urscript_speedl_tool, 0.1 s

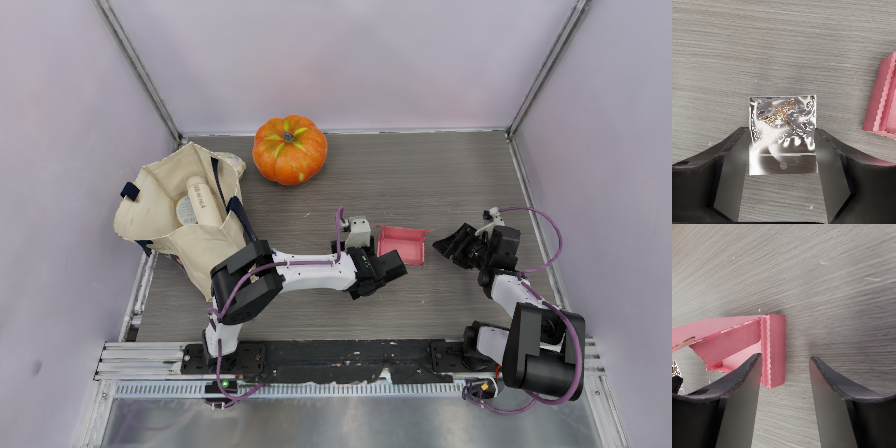R 277 905 447, -34 54 77, 78 62 -9, 40. L 19 900 414, -17 59 78, 98 6 17, 55. Camera 962, -2 87 50, 100 2 0

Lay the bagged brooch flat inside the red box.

speedl(in_tool([0.000, 0.000, 0.000, 0.00, 0.00, 0.00]), a=5) # right
rq_move(139) # right
speedl(in_tool([-0.019, 0.145, -0.011, -0.25, 0.00, 0.16]), a=5) # left
rq_move(114) # left
